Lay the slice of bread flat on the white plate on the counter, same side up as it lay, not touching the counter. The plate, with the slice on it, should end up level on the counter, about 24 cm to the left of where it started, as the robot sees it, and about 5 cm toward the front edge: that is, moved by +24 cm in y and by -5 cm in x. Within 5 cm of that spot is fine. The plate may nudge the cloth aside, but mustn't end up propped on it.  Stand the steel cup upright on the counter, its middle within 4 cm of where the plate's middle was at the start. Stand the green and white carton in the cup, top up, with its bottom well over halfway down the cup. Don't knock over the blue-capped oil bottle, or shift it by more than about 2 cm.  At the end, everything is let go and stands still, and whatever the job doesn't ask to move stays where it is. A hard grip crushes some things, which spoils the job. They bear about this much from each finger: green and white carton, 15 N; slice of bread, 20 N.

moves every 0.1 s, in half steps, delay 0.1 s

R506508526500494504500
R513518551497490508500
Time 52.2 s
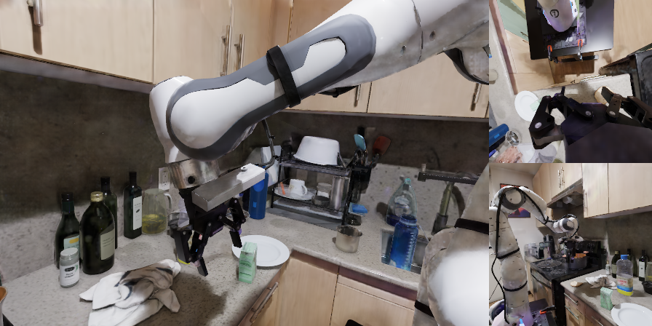C510 R498574361534594503434526429088e584471325

R519526577497484512500
R526530598497482514500
R530530602497480514500
R532528600497478516500
R530526598499478516500
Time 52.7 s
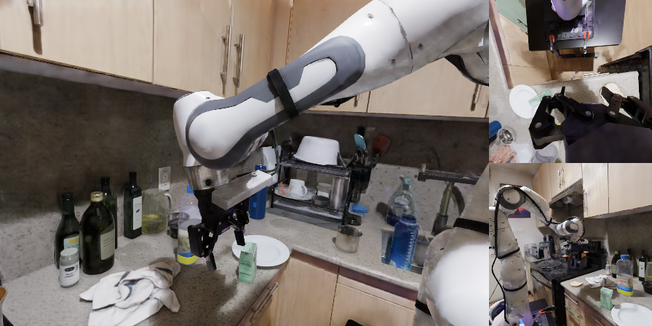C510 R501580374528596502438519423088e585471327

R530524596499476516500
R530524594499476516500
R530524596499476516500
R528526596499478516500
R526528596499478514500
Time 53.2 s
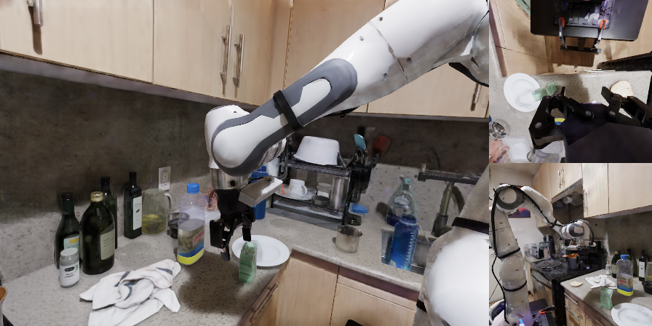C510 R506585391518598501447511416088e586471329

R524532598499478514500
R522534598499476514500
R522534598499478514500
R518532591497478514500
R515528579497482512500
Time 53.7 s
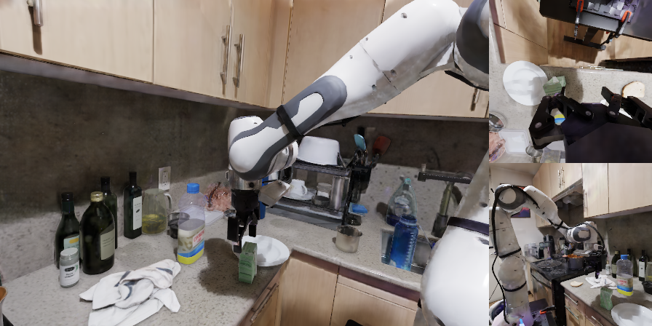C510 R511590408509600502456506410088e584471334

R508522567497484512500
R497514548497488510500
R493510542497490510500
R492508538497492508500
R494506538497492508500
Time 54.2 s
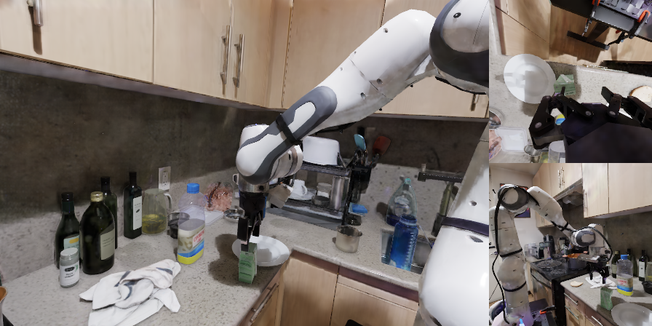C510 R514594418505600501464503407088e582472339

R494506536497494508500
R494506536497494508500
R494504534497494508500
R494504534497494508500
R494504532499496508500
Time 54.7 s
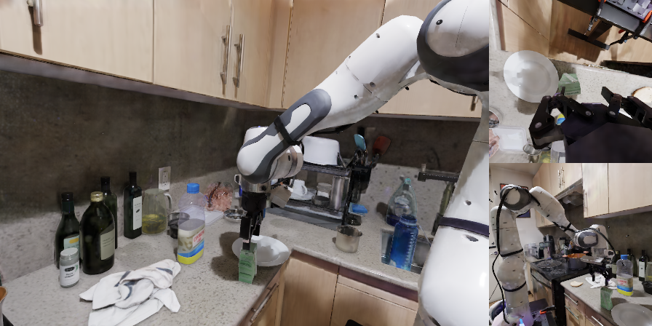C510 R515596421503600500466501406088e581472341

R492502526500496506500
R491502519
R489500515
R489498513
R489498513
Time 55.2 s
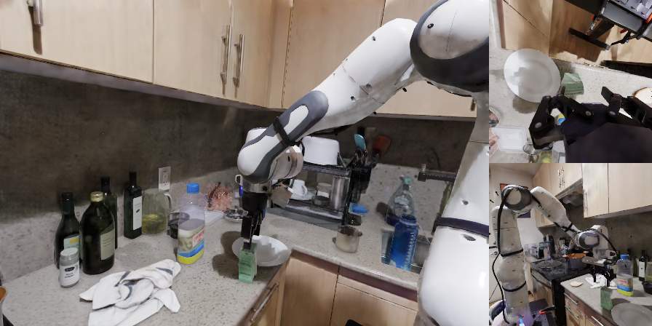C510 R516596423502600500467501405088e580473342

R489498513
R493498512
R495500510
R500500506
hold
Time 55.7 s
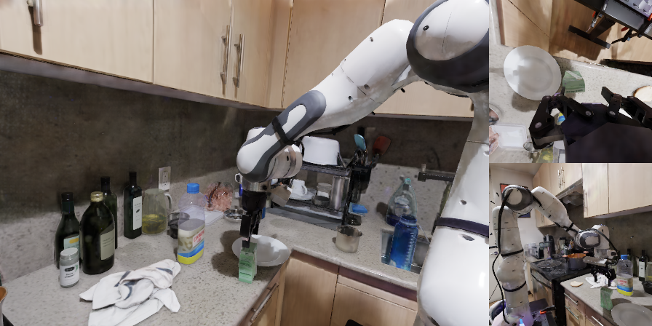C510 R514596425500600500468500405088e579473343

hold
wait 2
R501500508500494500500
R501500518500486500500
R502510524500486500500
R502522526500490500500
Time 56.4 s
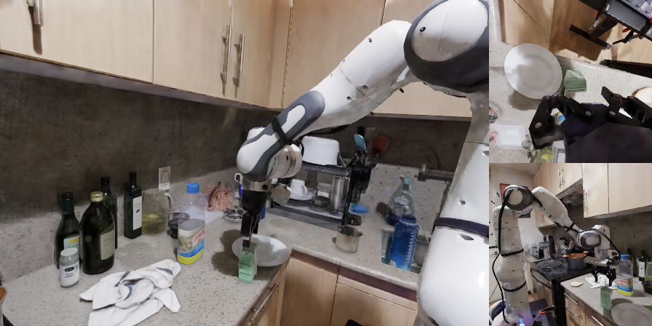C510 R514596426500600500472500404088e579473344

R501538522
R499548518
R499554512
R497558508
R498546504
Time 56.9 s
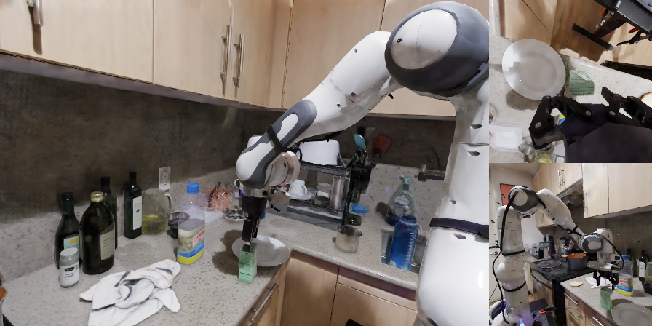C510 R515604430500600500475500403088e575474348

R500534502
R500518500500500500467
R500506498500500500466
R500500498500500500469
R500498498500500500480
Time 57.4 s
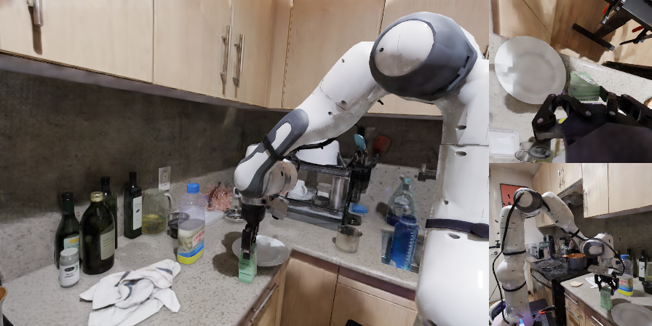C510 R515608430500600500475500403064e572476351

R500498498500500500491
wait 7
R500472498
R500446498500502500500
R510420507
R519400515498506500500
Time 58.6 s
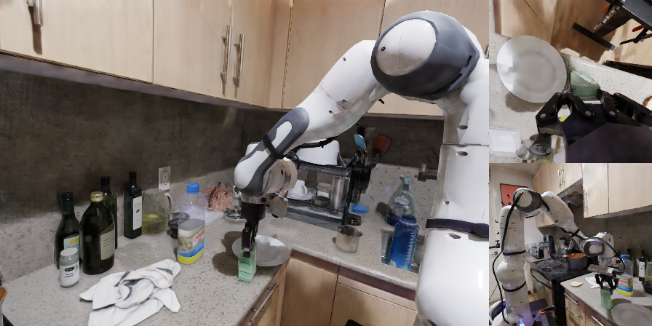C510 R514606431500600500475500403055e573475350

R538416536498506498500
R555440556500506498500
R556468558
R560486564498504496500
R560492568496504496500
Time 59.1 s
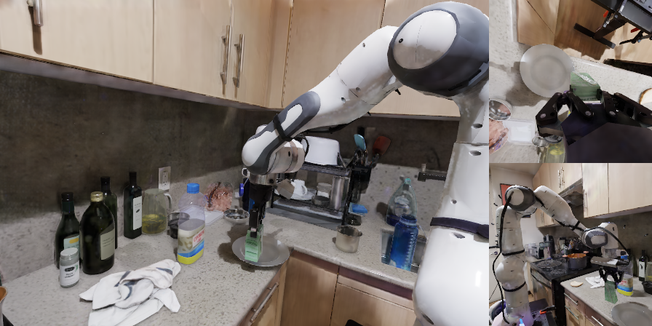C510 R520594439498600501471501404055e578474348

R555496574496504496500
R555498582496502496500
R555500584496502496500
R551500581496502496500
R551500583496504498500
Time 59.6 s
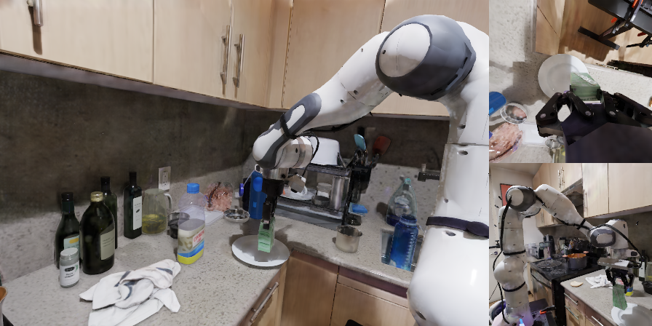C510 R532592453499600502469502405055e577475353

R551498583494504498500
R551498583494504498500
R553498586494504498500
R553500586496504498500
R551500583496504498500
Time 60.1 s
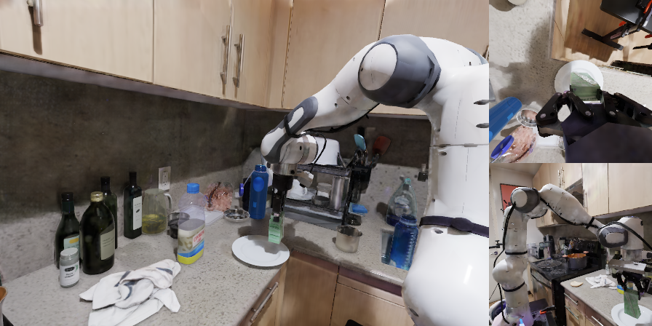C510 R543591467499600502466501406055e575478361

R551500583496504498500
R553498586494504498500
R553498586494502498500
R559498580496502498500
R565498576496504498500
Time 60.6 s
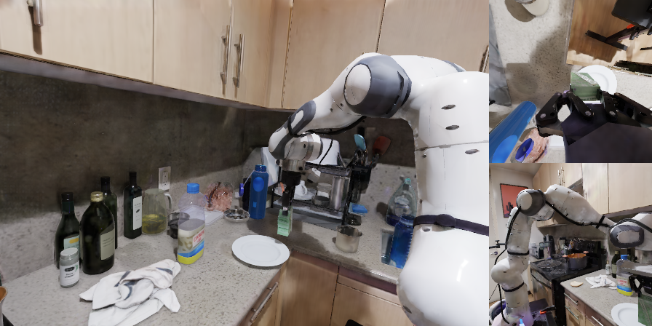C510 R553590481499600502464501407055e575483369

R568498568496504498500
R577494555496504498500
R583492545496504498500
R584490533496504500500
R587488520496504500500
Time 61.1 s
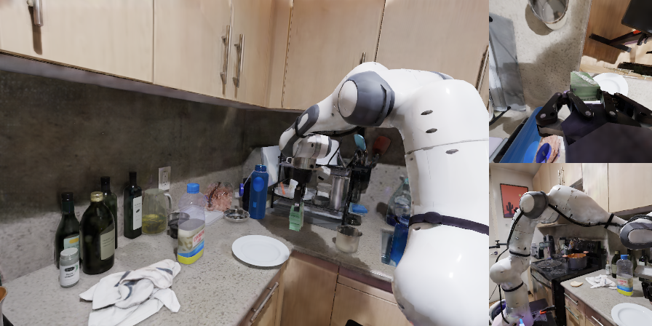C510 R567589490500600502461502408055e576486375

R590488510496504500500
R588488502496504500500
R590488496496504500500
R591486492496504500500
R589486488
